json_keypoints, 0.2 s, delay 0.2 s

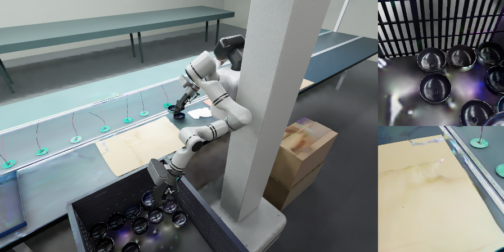R 278 181 89, 20 62 -76, 95 -30 1, 2. L -168 573 32, 7 52 -85, 99 -13 1, 3. Camera -635 742 790, 64 -47 -60, -59 -81 0
{"right": {"points": [254.3, 107.2, 180.1, 267.5, 184.7, 88.7, 289.0, 177.9, 88.9]}, "left": {"points": [-176.7, 510.8, 133.9, -157.0, 571.5, 31.7, -179.5, 574.4, 31.6]}}

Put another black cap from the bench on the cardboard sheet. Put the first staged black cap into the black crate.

{"right": {"points": [239.2, 141.3, 182.3, 241.2, 219.8, 91.0, 260.9, 216.7, 91.0]}, "left": {"points": [-189.3, 530.7, 106.6, -182.1, 593.3, 4.1, -202.1, 592.5, 4.1]}}
